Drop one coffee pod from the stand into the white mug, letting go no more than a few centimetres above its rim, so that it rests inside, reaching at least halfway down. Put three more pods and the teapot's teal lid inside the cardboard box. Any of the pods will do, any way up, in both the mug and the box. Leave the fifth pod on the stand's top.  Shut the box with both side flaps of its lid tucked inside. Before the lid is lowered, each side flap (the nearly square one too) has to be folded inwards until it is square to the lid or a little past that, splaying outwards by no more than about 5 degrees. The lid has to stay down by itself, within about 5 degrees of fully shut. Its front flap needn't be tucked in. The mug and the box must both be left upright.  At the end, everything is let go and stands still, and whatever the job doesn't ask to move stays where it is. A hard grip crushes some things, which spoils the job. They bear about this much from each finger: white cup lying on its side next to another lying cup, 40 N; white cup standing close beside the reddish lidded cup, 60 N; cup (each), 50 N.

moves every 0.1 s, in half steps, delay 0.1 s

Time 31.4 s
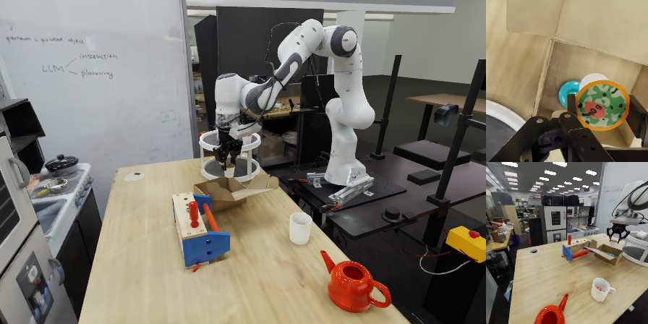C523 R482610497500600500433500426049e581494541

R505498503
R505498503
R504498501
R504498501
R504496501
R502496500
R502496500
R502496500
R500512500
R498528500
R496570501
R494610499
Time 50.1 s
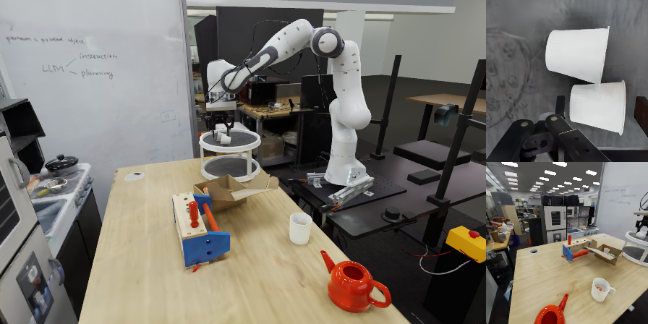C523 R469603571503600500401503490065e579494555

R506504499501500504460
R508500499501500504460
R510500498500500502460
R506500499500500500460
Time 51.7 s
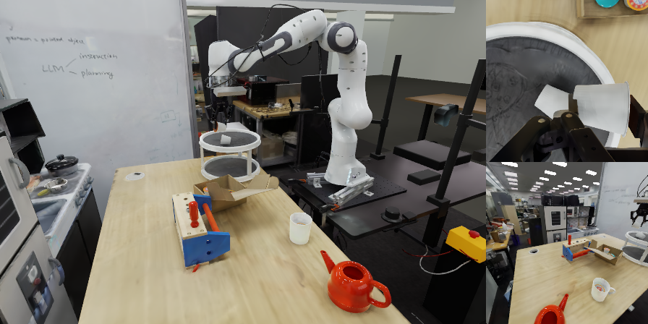C523 R471584543499600498416498446047e588490552

R487546340506440497490
R481548339506440499490
R474562344504434499490
R468574347504430501490
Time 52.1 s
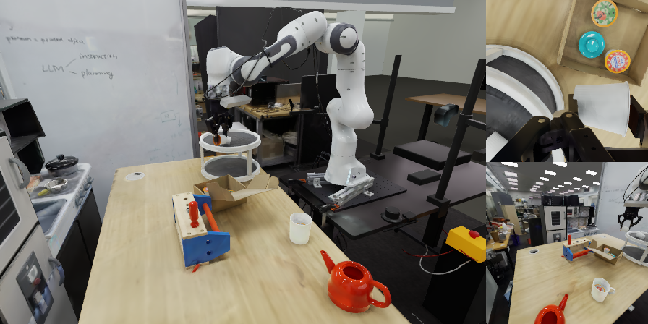C523 R473590516500600498436499423047e585492547

R467594382504436501490
R466608414504444501490
R469596456506460499490
R473576484504472499490
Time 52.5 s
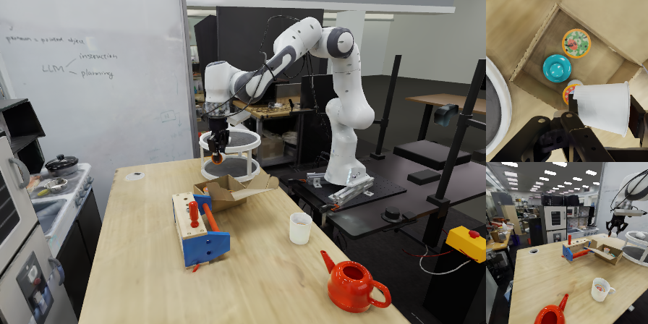C523 R473603497500600498464498407047e578496541

R473544498504484501490
R476518500504490501490
R478504501504496501490
R480500501
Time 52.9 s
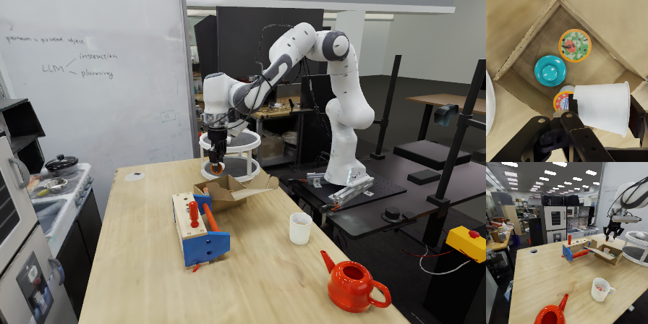C523 R472610496501600499472499404046e574499539

R480502501
R482502503
R484504502
R488506502
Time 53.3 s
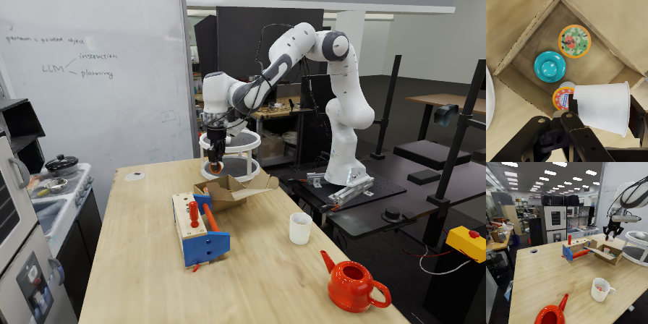C523 R471609496500600499473499404046e574499539

R494506501
R498504502
hold
R504496501
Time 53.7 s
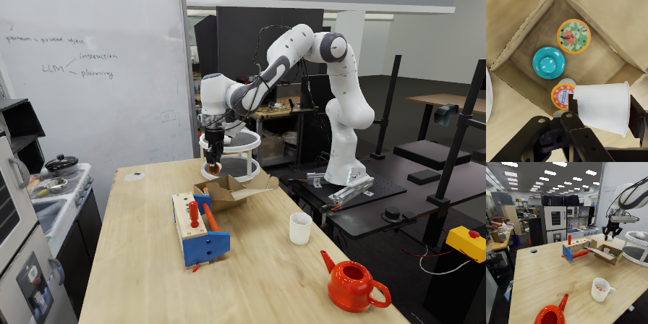C523 R469610496500600500473500404046e572500539

R504496501
R504496499
R504498499
R504498501
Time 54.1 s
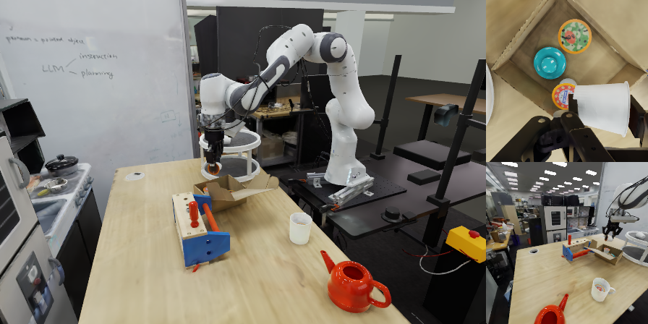C523 R469610496500600500473500404046e572500538

R504498501
R504498501
R504498501
R502510500
R500522500
R498558500
R494592499
R490622498
R487638496
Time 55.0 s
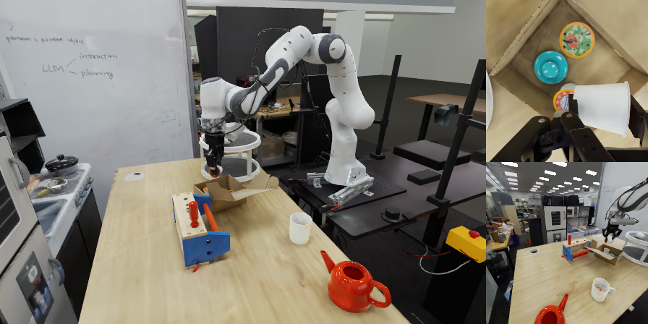C523 R470616496502600501473501404046e570502538

R488634498
R490622498
R491602497
R491588497
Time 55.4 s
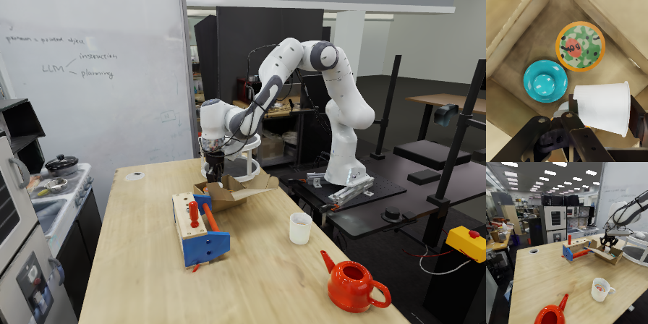C523 R469635496503600501473502404046e563508535

R493564497
R493548497
R493528497
R494516499
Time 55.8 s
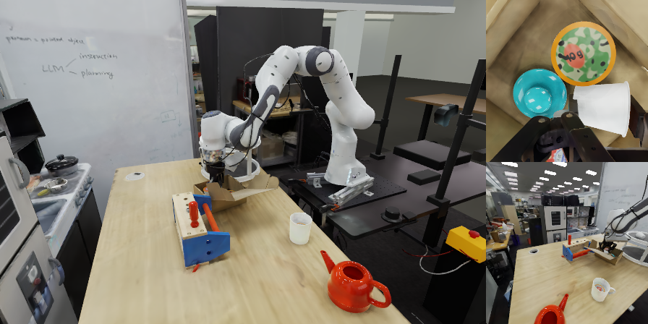C523 R470644496503600501473502404046e559512534

R494510499
R494508499
R494506499499500506514
R494506499499500506509
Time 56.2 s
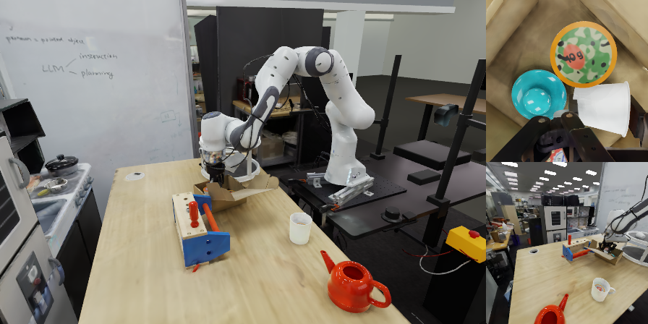C523 R469644496502600501473501404046e559512534

R498506500499500504509
R500506500
R502488502
R502470502
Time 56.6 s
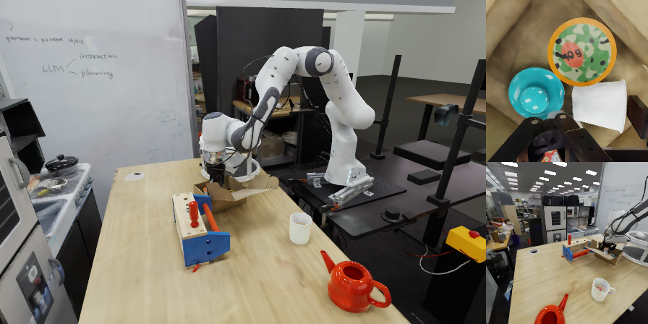C523 R469645496500600500473500404055e559512534

R504426501500506500500
R507384503500514500500
R504358497500542498500
R501346492499568496500
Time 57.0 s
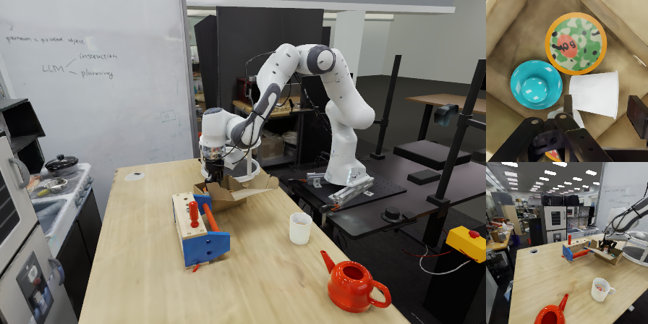C523 R467638496498600500468500405055e561510534

R479370469499588494492
R457398446497598494492
R461436421497586494492
R471466401497570492500
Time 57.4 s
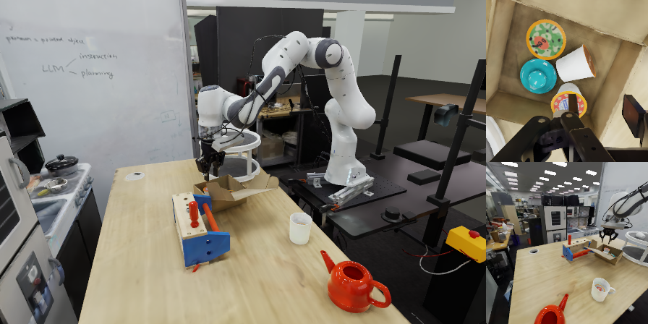C523 R463619493497600501432499426047e567505534

R505492388497544492500
R530506382499524492500
R546510404499512492500
R552504429499506492500
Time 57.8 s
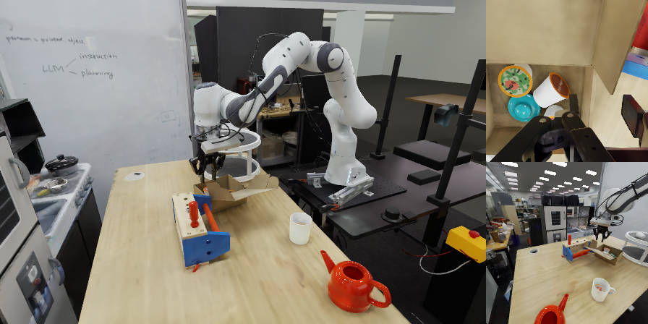C523 R464616478497600501417498444045e566508528

R548498470499502492500
R545496501499502492500
R545494519499502492500
R546490525497500494500
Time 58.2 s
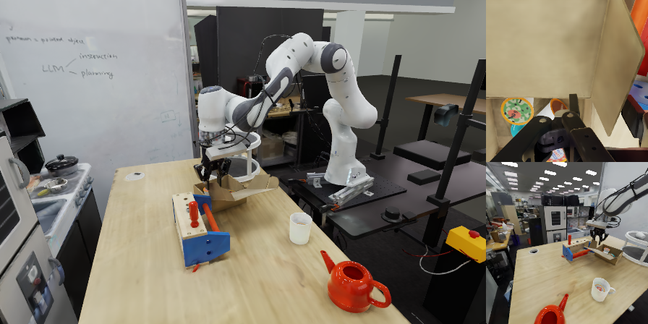C523 R469618471498600501416499445045e568508526

R539486518
R530484512
R523486507
R519488503
